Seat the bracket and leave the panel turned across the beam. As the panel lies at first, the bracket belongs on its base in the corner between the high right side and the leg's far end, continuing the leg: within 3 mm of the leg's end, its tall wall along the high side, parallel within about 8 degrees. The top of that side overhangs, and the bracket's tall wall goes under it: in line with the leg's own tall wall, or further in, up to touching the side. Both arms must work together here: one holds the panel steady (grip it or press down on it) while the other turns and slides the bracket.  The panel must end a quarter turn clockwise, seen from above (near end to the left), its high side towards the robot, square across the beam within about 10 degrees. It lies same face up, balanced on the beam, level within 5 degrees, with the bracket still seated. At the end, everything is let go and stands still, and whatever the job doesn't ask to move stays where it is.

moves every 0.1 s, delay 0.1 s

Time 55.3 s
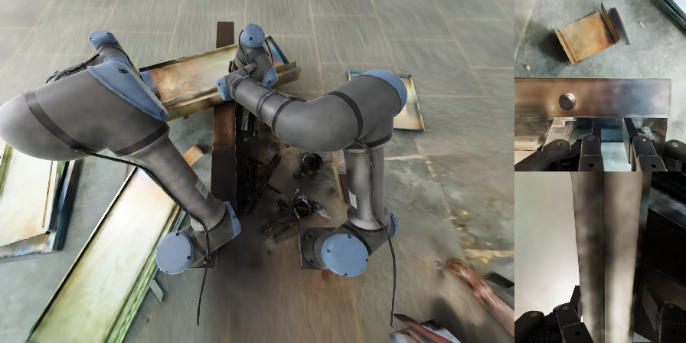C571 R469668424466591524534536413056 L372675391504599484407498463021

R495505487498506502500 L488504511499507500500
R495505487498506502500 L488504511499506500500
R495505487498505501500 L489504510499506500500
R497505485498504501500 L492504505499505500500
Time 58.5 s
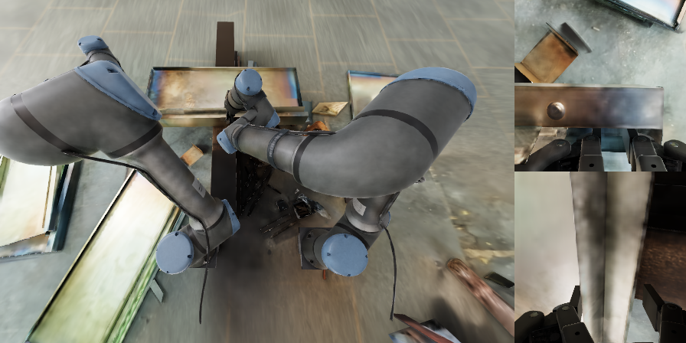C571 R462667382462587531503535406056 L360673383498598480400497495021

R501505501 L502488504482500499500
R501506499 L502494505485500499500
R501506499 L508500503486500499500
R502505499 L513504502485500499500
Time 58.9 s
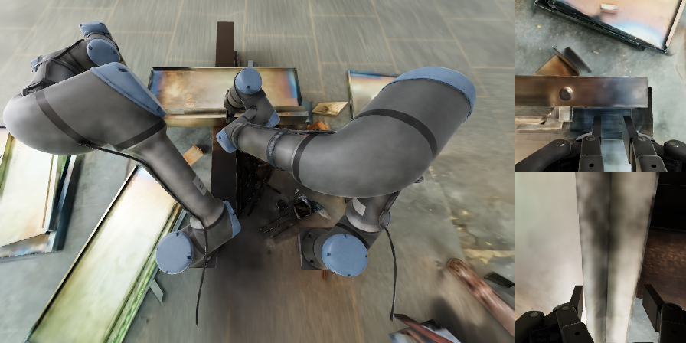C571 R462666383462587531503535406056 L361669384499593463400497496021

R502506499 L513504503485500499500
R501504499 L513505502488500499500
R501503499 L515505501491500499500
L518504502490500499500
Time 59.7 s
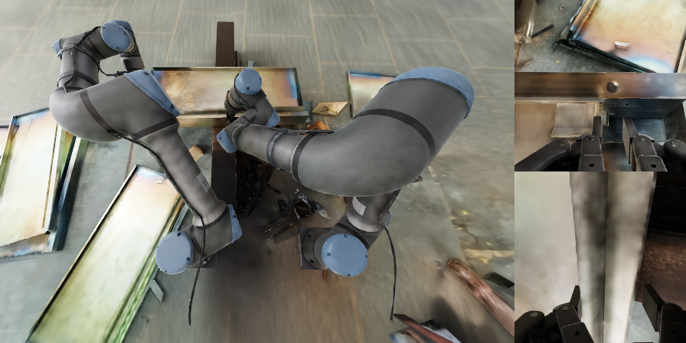C571 R463668382462588530504534406056 L371669385500580440400497496021

L511505500496500500500
L513505500496500499500
L511505500496500499500
L510505500496500499500
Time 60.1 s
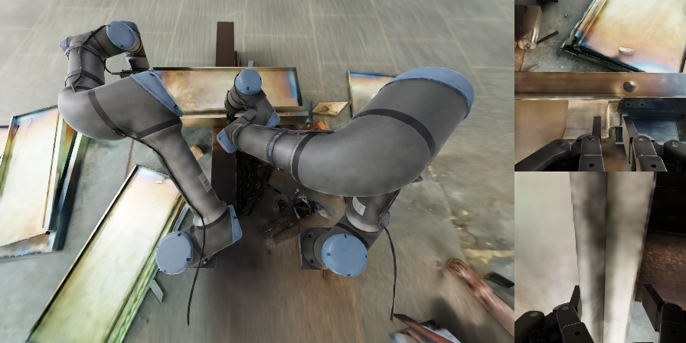C571 R463668382462588530504534406056 L375669385500577437400497496021

L510505501496500500500
L509505500
L508505500497500500500
L507504499
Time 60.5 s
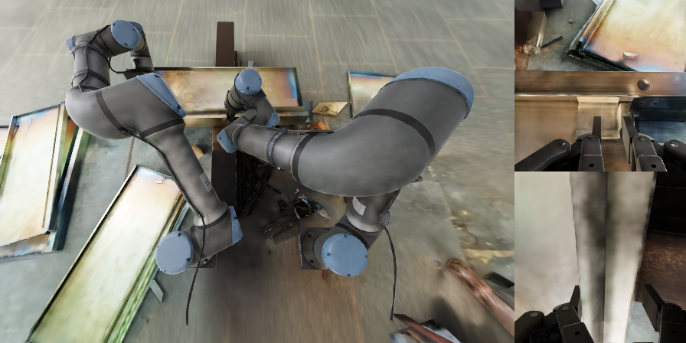C571 R463668382462588530504534406056 L378670386501575434400497496021

L507504500
L506504500498500499500
L506504500
L506504500497500499500
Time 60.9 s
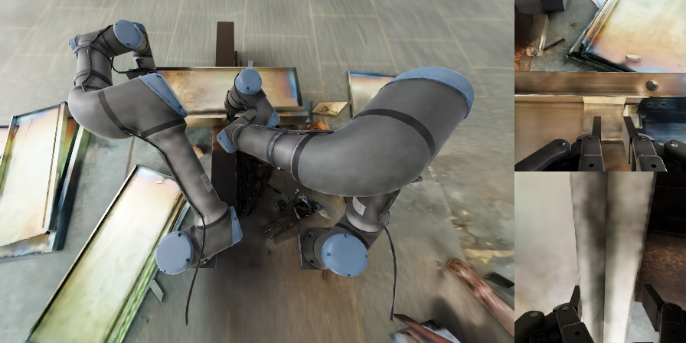C571 R463668382462588530504534406056 L379669386501574433400497496021

L506505500
L505505500
L504504500
L504504500498500500500
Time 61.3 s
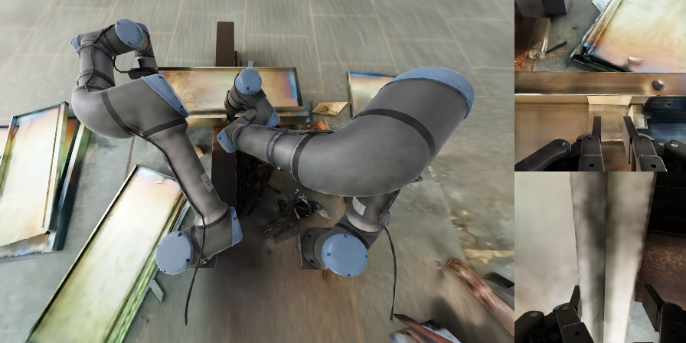C571 R463668382462588530504534406056 L381670386501573431400497496021

L504504500
L504505500
L504505500
L504505500498500500500
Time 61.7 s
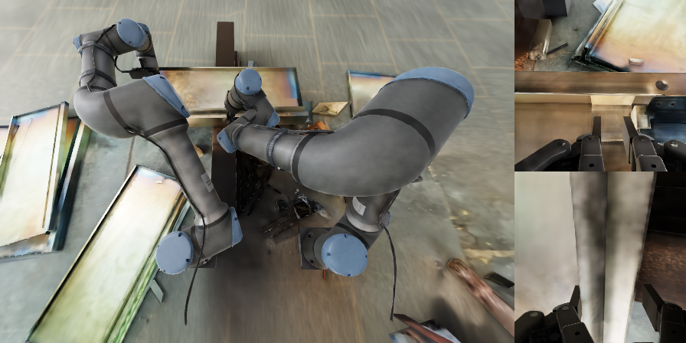C571 R463668382462588530504534406056 L382670386501572431400497496021

L504504500
L504504500
L504504499
L504504499498500499500
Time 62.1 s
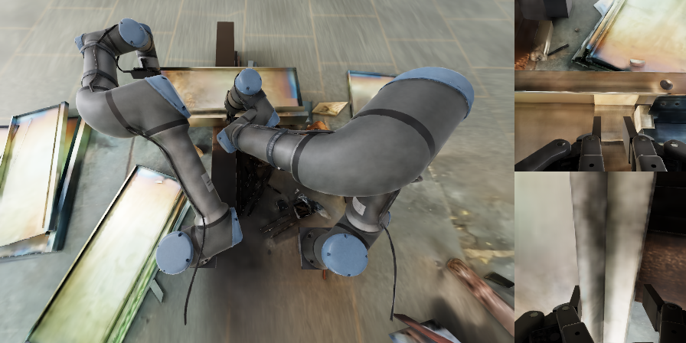C571 R463668382462588530504534406056 L383670386501571430400497496021

L503504499
L502503500
L502504500
L502504500
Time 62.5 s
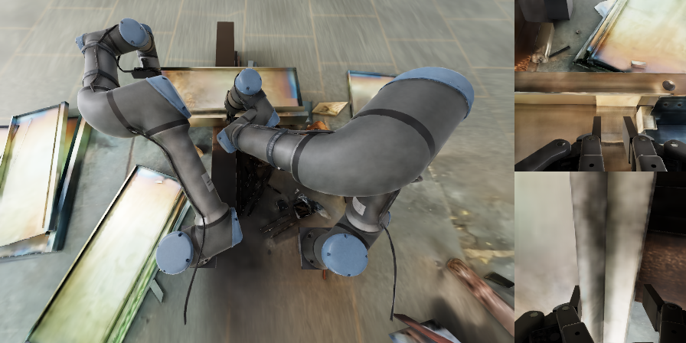C571 R463668382462588530504534406056 L383670386501570429400497496021

L502503500
L501502500
hold
hold
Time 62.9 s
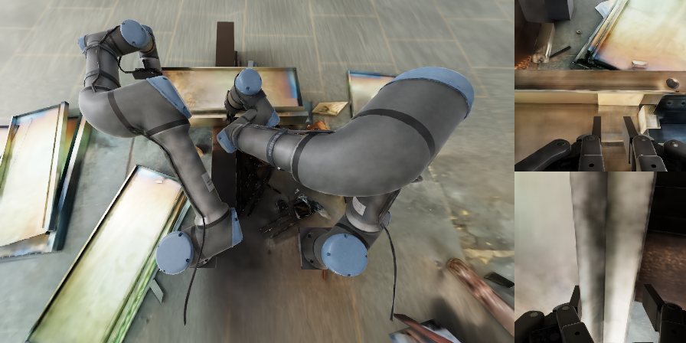C571 R463668382462588530504534406056 L384671386501570429400497496021

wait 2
L499504496
L499508491500501500500
R500500500500500501495 L498510487
R500500500500500501495 L497507488
R500500500500500500493 L497508489
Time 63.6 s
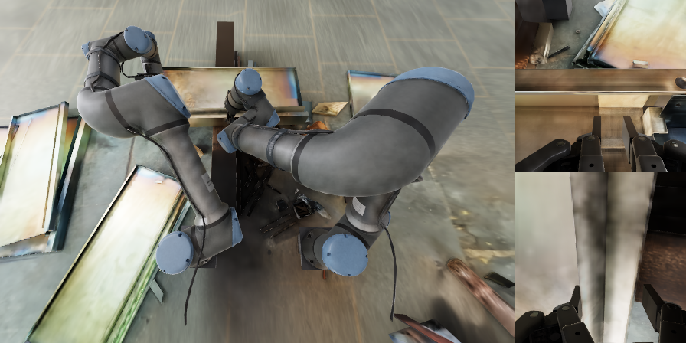C571 R463668382462587530503534406053 L384675383501570428400498496021

L498509489
R500501499500500499493 L498509489
R499500499500500500495 L498509490
R499500499500500500460 L498506494
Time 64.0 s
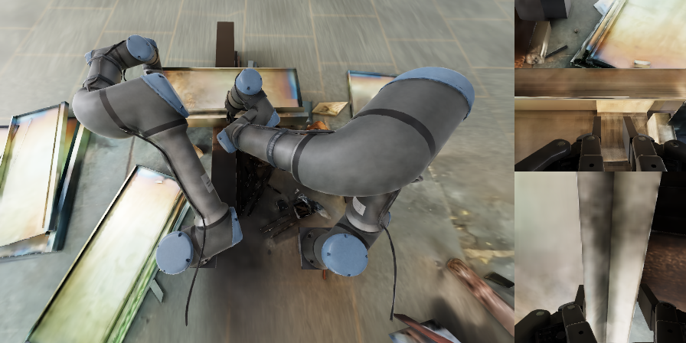C571 R463668382462587530503534406049 L384679379501570428400498496021

R500500499500500500460 L498503498
R500500500500500500460 L498502499
L498503499
L498503501
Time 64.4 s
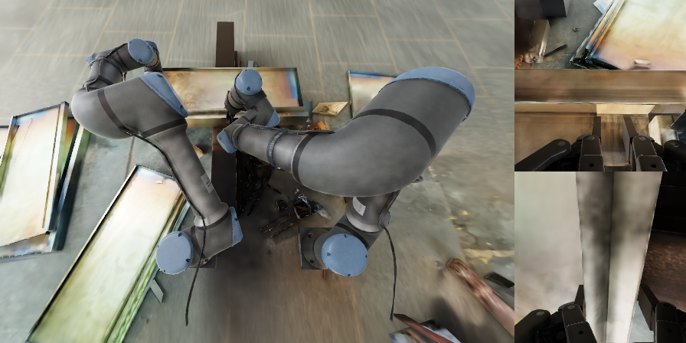C571 R463667382462587530503534406049 L384681378501570429400498497021

L498502503
L498501505
L498502506
L498502506
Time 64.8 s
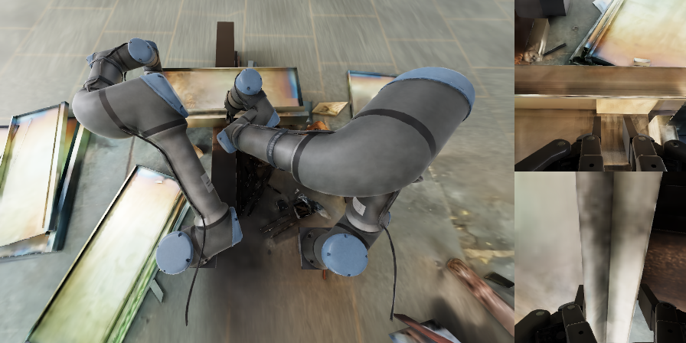C571 R463667382462587530503534406049 L383681379501570429400498497021

L498502506
L496501505
L495501504
L494501502
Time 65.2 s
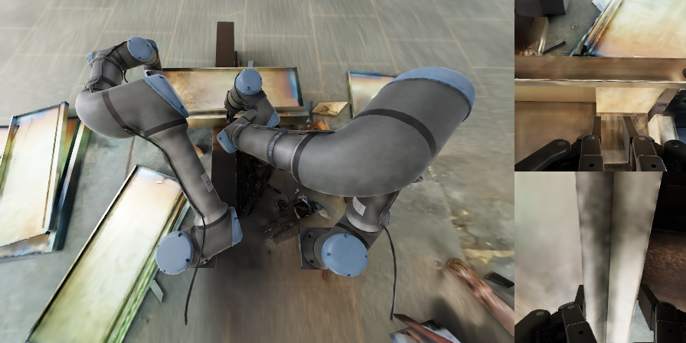C571 R463667382462587530503534406049 L382681381501570429400497497021

L493501500
L494501499
L495502499
L497502499
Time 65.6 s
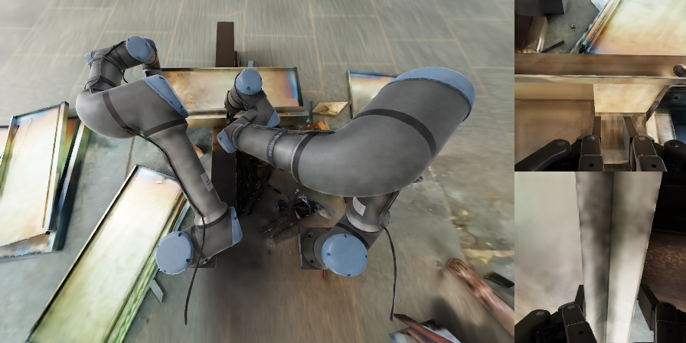C571 R463667382462587530503534406049 L381681382501570429400498496021

L497502500
R501501500500500500539 L498496500
R501501500500500500539 L499491500
R501501500500500500539 L500491499
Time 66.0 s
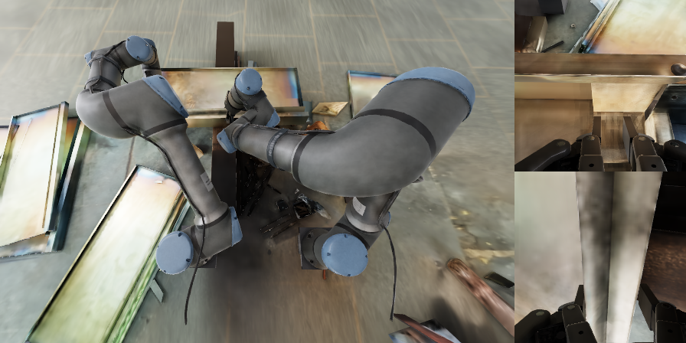C571 R463668382462587530503534406053 L381680382501570429400498497021

R502494499500500500530 L500490504
R504489497500500500518 L499487509
R506485496500500500505 L499485512
R507484495 L500489511
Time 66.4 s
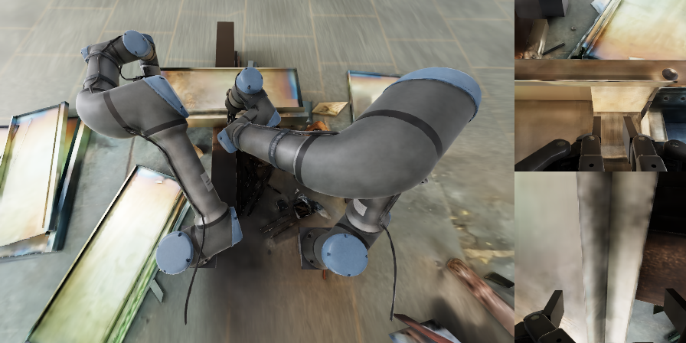C571 R464666381462588530503534406087 L381676384501570429400497496021

R507484495 L500489511
R506484495 L500489512
R506484496 L500489512500501500540
R506484496 L500489512500501500540
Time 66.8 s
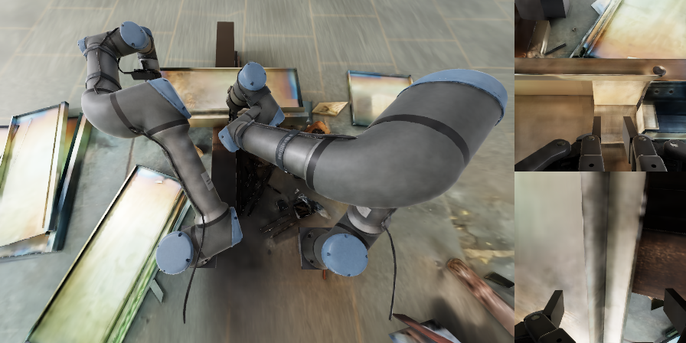C571 R466660379462588530503534406087 L381672388501570429400497497022

R505489497 L500493507500501500539
R502495498 L499497503499500500527
L500500500499500500515
hold
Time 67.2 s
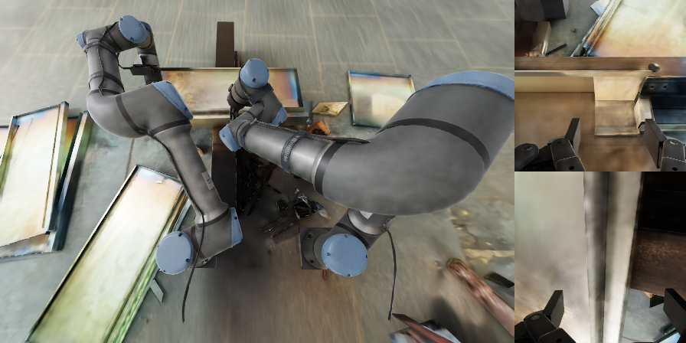C571 R467658378462588530503534406087 L381670390500570428400498497060

R500498501
R500498501
hold
hold
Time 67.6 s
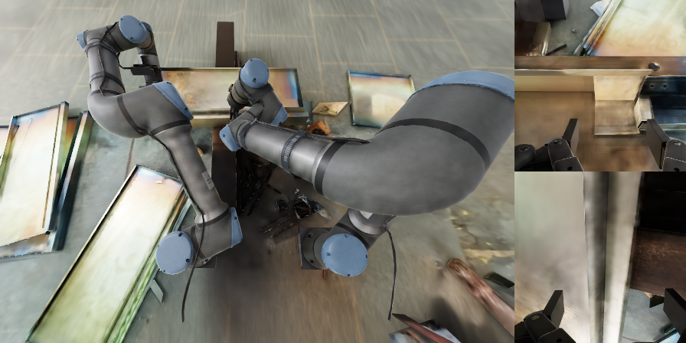C571 R467658379462588530503534406087 L381670390500569428400497497061

hold
hold
hold
hold
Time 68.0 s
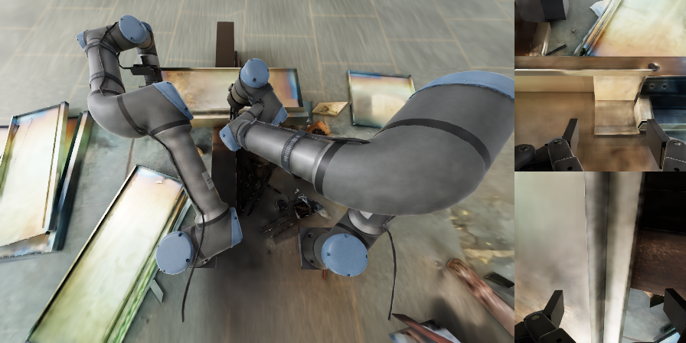C571 R467657379462587530503534406087 L381670390500569428400497497061

hold
hold
hold
hold
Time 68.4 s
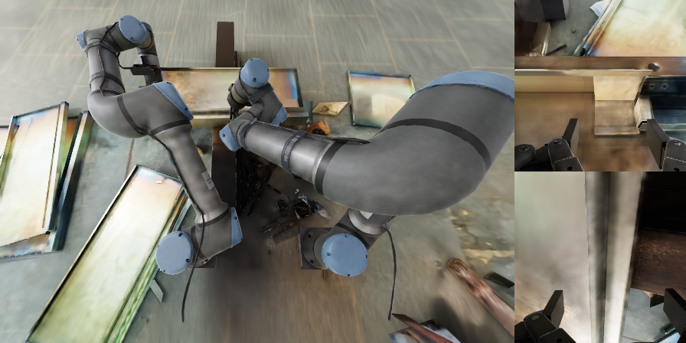C571 R467657379462587530503534406087 L381670390500569428400497497061

done
